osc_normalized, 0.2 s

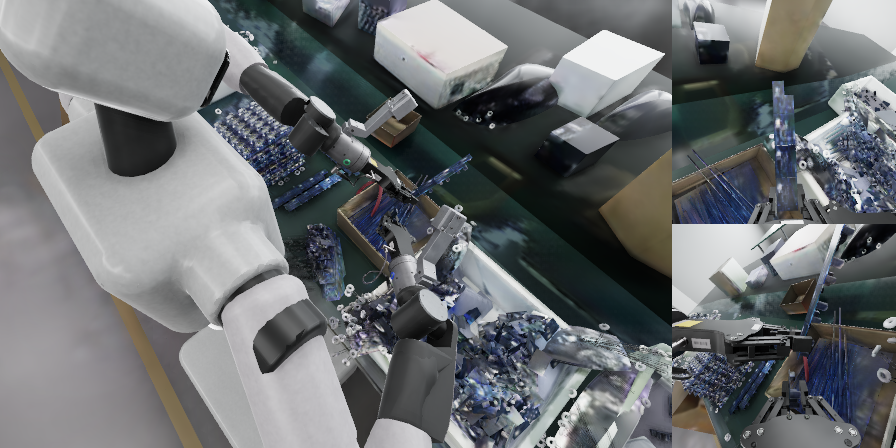R 340 -121 163, 57 74 -35, 50 -65 -57, 13. L 391 -120 200, 46 -65 -61, -56 -74 37, 26. Camera -14 -338 807, 34 38 -86, 75 -66 0

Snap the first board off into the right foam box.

[-0.033, -0.173, 0.061, -0.067, -0.025, -0.048, 1.00, 0.000, 0.000, 0.000, 0.000, 0.000, 0.000, 1.00]
